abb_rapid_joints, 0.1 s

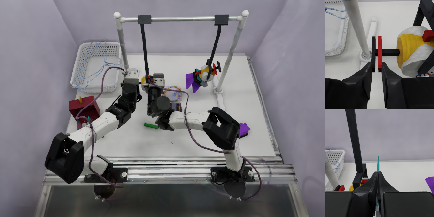R joints 60 116 76 67 58 -22, 383 68 281, 97 0 24, 1 -100 -2, 2. L joints -31 74 45 11 -29 -8, 382 173 198, 96 0 -27, 0 -100 -1, 17. Camera -177 35 956, 50 0 -87, 0 -100 0
T_ROB_R: MoveAbsJ [60.1,115.8,75.8,67.3,57.7,-22.4], vmax, fine, tool0;
T_ROB_R: g_MoveTo 2.4;
T_ROB_L: MoveAbsJ [-30.6,74.4,45.0,11.5,-29.3,-8.3], vmax, fine, tool0;
T_ROB_L: g_MoveTo 16.9;

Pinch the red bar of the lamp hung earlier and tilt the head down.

T_ROB_R: MoveAbsJ [60.2,116.1,74.4,68.3,57.2,-22.4], vmax, fine, tool0;
T_ROB_R: g_MoveTo 0.0;
T_ROB_L: MoveAbsJ [-30.6,74.4,44.9,11.5,-29.4,-8.3], vmax, fine, tool0;
T_ROB_L: g_MoveTo 0.0;
